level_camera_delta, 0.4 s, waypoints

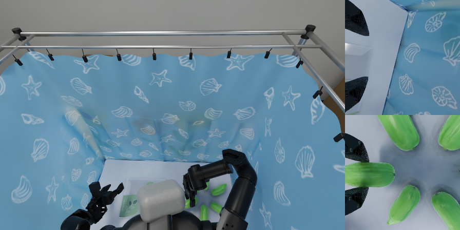R 76 1249 274, -2 93 -38, 38 -34 -86, 47. L -397 1110 359, 11 62 77, 97 -23 5, 79. Camera 1313, -2 77 64, 100 3 0

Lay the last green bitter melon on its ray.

R504535498499500499478 L500500500500500500501
